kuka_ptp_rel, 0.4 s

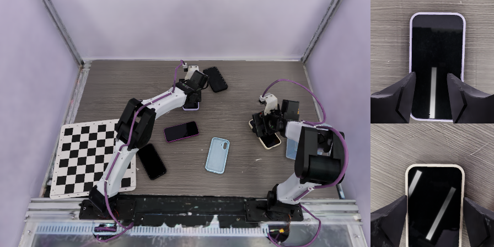R joints -10 92 39 0 -24 -27, 350 -310 20, 62 31 -72, 43 -90 -1, 75. L joints -38 140 113 -25 -30 -29, 505 4 31, 72 6 -69, 5 -100 -4, 44. Camera -175 -8 956, 50 3 -87, 1 -100 -2

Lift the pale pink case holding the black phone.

R: PTP_REL {A1 -0.02, A2 0.05, A3 0.08, A4 -0.30, A5 0.12, A6 -0.06}
R: GRIP(34.8)
L: PTP_REL {A1 0.14, A2 -1.65, A3 7.58, A4 -9.45, A5 0.56, A6 0.48}
L: GRIP(44.5)
